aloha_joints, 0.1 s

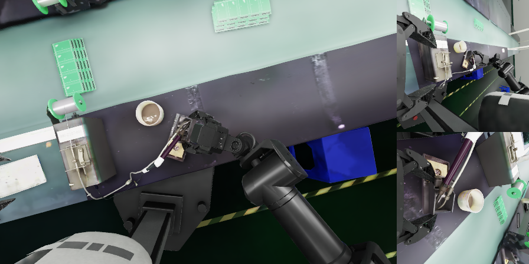R joints -8 -59 44 -111 -19 19 36, 320 -133 36, 14 67 -73, 98 -21 -1, 79. L joints 68 33 48 -137 20 -3 -76, 159 255 233, 15 -80 -58, -99 -17 -2, 92. Camera 327 -180 707, -2 0 -100, 10 -100 -1
[1.180, 0.571, 0.836, -2.389, 0.345, -0.050, -1.334, 1.00, -0.142, -1.037, 0.760, -1.939, -0.331, 0.325, 0.632, 0.85]

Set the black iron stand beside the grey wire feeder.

[1.180, 0.571, 0.836, -2.389, 0.345, -0.050, -1.334, 1.00, -0.142, -1.076, 0.733, -2.011, -0.370, 0.360, 0.627, 0.41]
